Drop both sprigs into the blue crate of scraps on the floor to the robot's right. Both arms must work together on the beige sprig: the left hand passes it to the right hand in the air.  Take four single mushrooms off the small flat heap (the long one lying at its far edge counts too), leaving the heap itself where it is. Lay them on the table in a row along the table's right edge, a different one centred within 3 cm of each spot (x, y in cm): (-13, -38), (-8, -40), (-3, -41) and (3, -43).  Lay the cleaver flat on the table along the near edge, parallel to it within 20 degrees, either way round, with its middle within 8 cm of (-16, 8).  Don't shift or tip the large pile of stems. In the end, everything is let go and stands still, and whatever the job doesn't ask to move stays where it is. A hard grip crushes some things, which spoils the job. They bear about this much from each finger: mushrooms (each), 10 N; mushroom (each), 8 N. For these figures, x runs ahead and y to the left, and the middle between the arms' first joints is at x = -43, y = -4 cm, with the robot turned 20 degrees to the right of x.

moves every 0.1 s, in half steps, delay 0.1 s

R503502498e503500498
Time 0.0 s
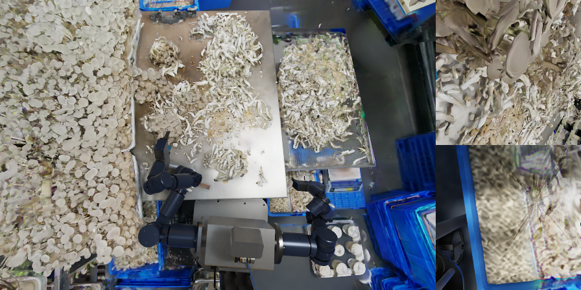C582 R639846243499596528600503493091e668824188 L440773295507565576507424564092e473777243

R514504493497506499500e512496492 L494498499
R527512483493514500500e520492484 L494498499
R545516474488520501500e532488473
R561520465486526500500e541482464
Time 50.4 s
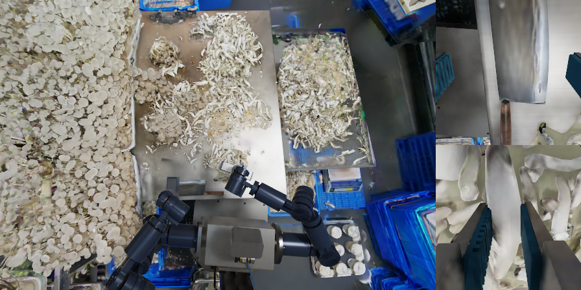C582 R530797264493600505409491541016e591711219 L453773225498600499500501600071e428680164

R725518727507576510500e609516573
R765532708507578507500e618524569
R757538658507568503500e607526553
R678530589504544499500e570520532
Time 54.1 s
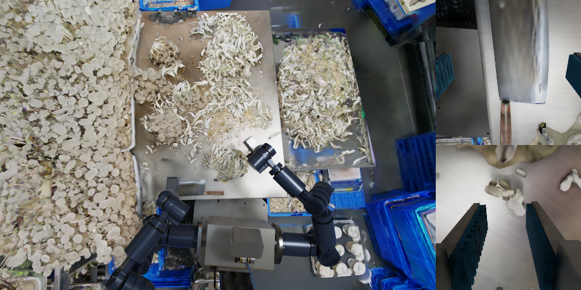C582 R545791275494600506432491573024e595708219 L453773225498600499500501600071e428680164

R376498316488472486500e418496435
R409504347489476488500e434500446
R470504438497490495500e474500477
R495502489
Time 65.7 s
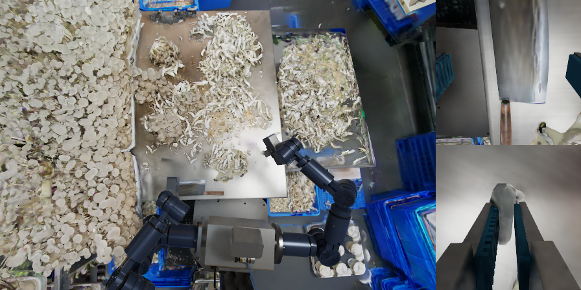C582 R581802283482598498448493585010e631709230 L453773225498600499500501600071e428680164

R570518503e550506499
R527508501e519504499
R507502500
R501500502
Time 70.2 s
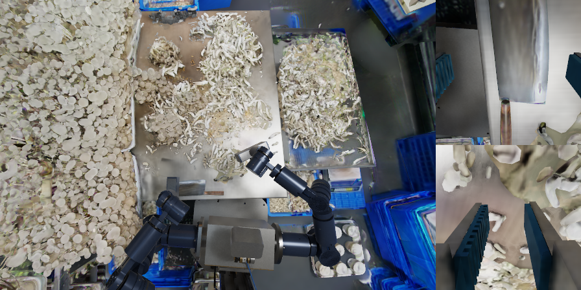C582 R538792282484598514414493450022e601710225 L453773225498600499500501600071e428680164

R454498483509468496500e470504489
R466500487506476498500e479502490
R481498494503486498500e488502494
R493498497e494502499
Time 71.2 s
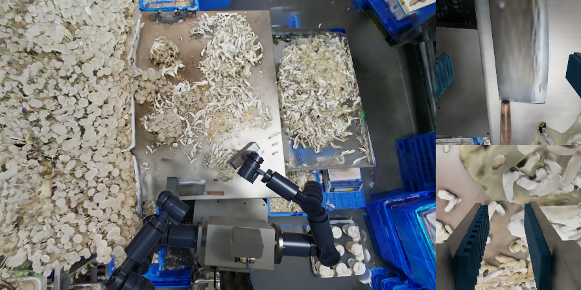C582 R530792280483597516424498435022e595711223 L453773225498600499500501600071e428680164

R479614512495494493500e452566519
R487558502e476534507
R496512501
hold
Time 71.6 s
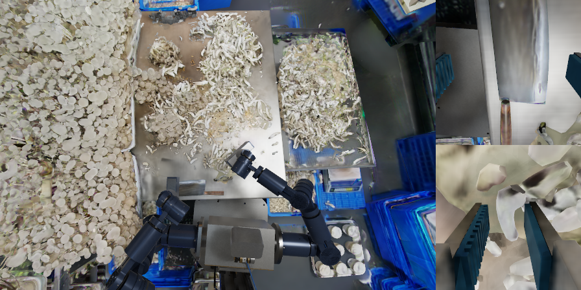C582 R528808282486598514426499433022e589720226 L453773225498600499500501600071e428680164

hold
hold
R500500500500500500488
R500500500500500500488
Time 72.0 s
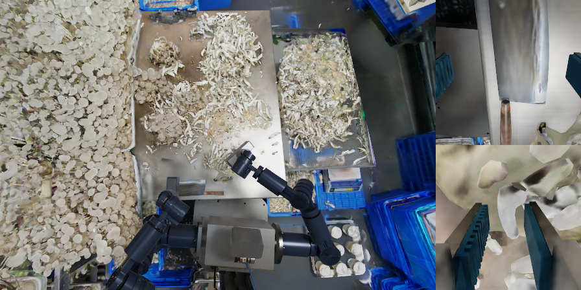C582 R528808282486598514426499433018e589720226 L453773225498600499500501600071e428680164

R500500500500500500495
hold
hold
hold
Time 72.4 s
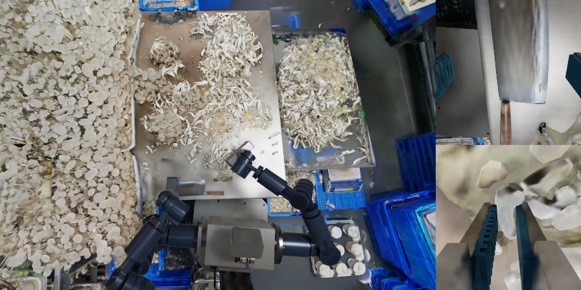C582 R528808282486598514426499433011e589720225 L453773225498600499500501600071e428680164

R500484500
R500468500
R500450500
R500436500
R499460498
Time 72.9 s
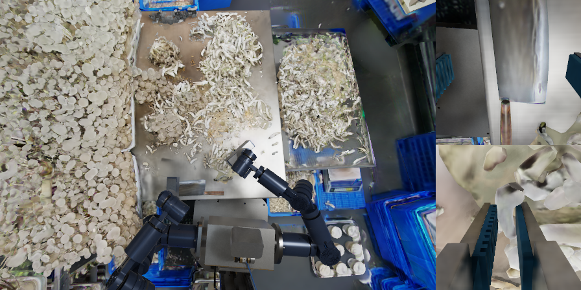C582 R527800282486598514426499433011e588718224 L453773225498600499500501600071e428680164

R499490498
hold
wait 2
R503502501e504496499
R508502502502506499500e506492498
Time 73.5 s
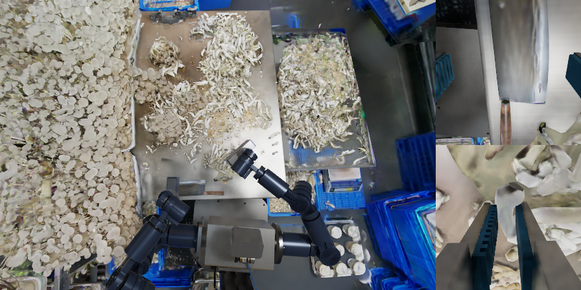C582 R527797282486598514426499433011e588717223 L453773225498600499500501600071e428680164

R516500501502514499500e509486496
R524500503502522499500e512484496
R533502502501528497500e515482494
R541502503501532497500e516478491
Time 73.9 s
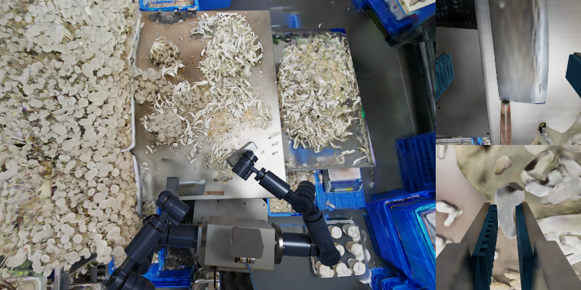C582 R532798281490598516417501445011e590714222 L453773225498600499500501600071e428680164

R550504502501538497500e519474489
R559506501502544499500e524470489
R567508498502548499500e526468485
R575508497501550497500e526468485
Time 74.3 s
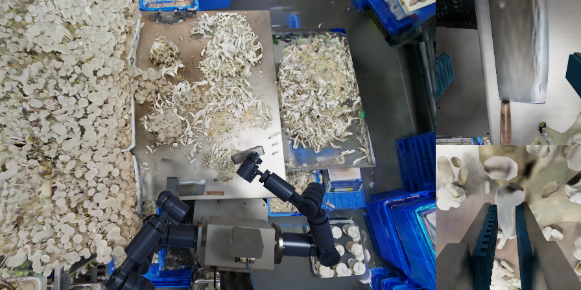C582 R544799281497598519403502475011e594708219 L453773225498600499500501600071e428680164

R583508494501554497500e526468482
R585510490502556499500e528466481
R589510487503556501500e528466478
R591508484501558502500e530468477
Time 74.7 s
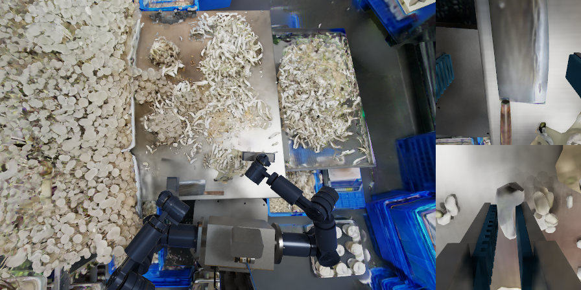C582 R560802279505598519401503511011e599703216 L453773225498600499500501600071e428680164

R588508480501558502500e527470476
R583508476502554503500e526472477
R577508474502550503500e526474477
R568506475501546502500e521480481
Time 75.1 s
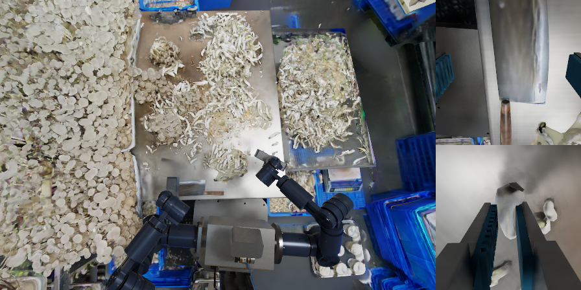C582 R578804274512598517414501551011e604697211 L453773225498600499500501600071e428680164

R557504477501540502500e517484483
R547504480501534502500e516486484
R534502486501524502500e511490488
R520500491501512502500e507494493
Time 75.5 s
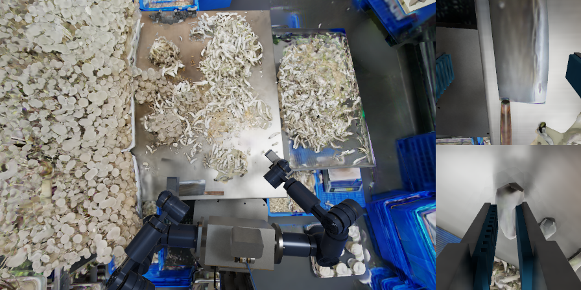C582 R590805269515598514433500574011e608694208 L453773225498600499500501600071e428680164

R508500497e503498498
hold
hold
hold
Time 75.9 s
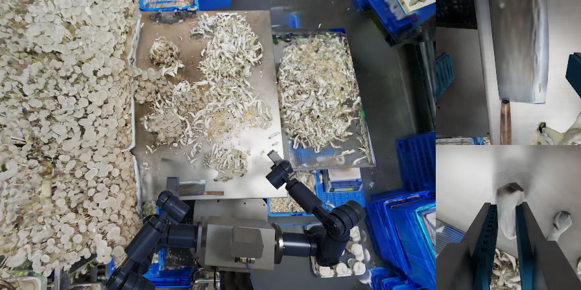C582 R591805269515598514434499575011e609693208 L453773225498600499500501600071e428680164

hold
R500512500
R500524500
R500518500
R500514500
R500516500e507506514
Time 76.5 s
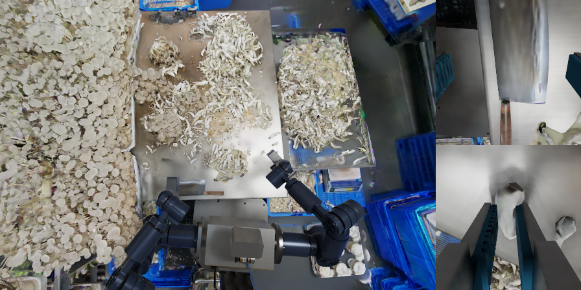C582 R591808269514598514434498576011e609694209 L453773225498600499500501600071e428680164

R500514500e509506513
R500510500
R500504500500500500511
R500500500500500500511
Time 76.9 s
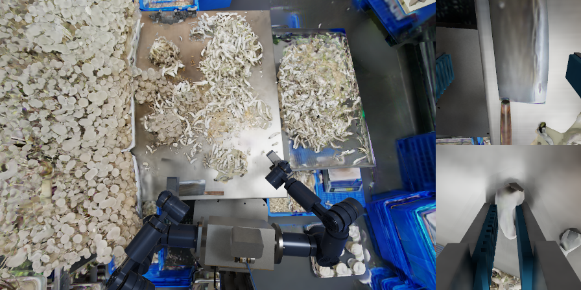C582 R591810269514598514434499575015e609695210 L453773225498600499500501600071e428680164

hold
hold
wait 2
R496484498
R495470496
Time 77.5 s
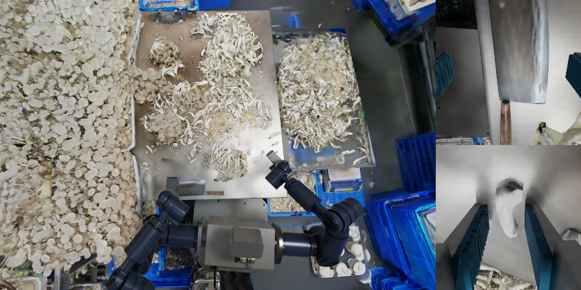C582 R590810268515598514434499575022e609694209 L453773225498600499500501600071e428680164

R493450493
R492436491
R496424491500500500540
R502418489500500500540
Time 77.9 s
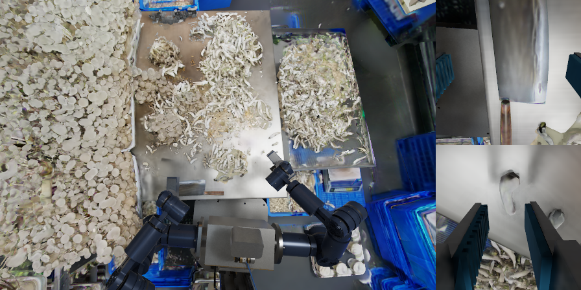C582 R589797267515598514434499575039e612691205 L453773225498600499500501600071e428680164

R504422488500502500530
R502428489500502500509e526484482
R501460494e520492494
R502490499
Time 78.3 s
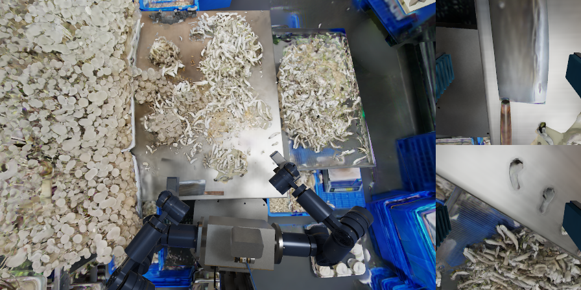C582 R589783265514598514435499576069e615688201 L453773225498600499500501600071e428680164

hold
hold
hold
hold
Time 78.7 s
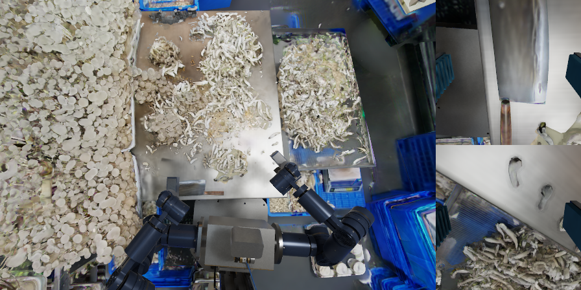C582 R590783265515598514435499576069e616687201 L453773225498600499500501600071e428680164

hold
hold
hold
hold
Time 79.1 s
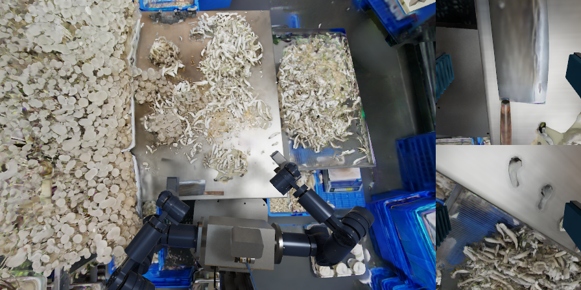C582 R590783265515598514435499576069e616687201 L453773225498600499500501600071e428680164

hold
hold
hold
hold
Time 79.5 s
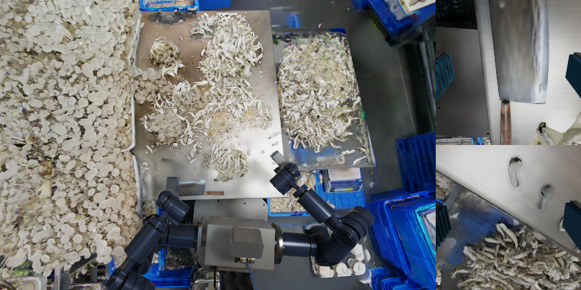C582 R590783265515598514435499576069e616687201 L453773225498600499500501600071e428680164

done
